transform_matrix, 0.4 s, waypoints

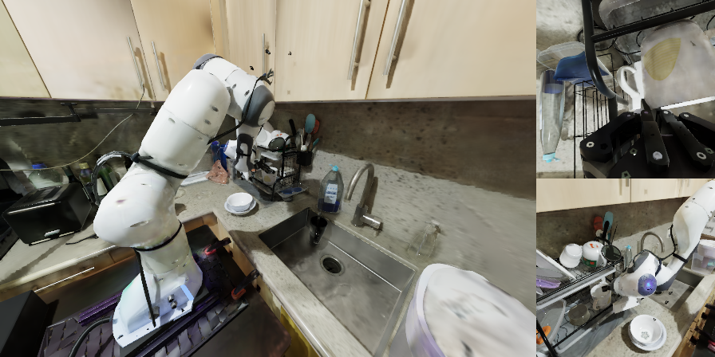R 657 247 178, 80 -23 -56, 35 93 12, 8. Camera -9 -413 561, 62 66 -42, 73 -68 1
matrix: -0.495 0.350 0.795 0.657 0.294 0.929 -0.226 0.247 -0.818 0.122 -0.562 0.178; gripper: 0.008

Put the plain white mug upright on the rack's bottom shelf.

matrix: -0.458 0.353 0.816 0.666 0.273 0.929 -0.248 0.245 -0.846 0.109 -0.522 0.168; gripper: 0.000
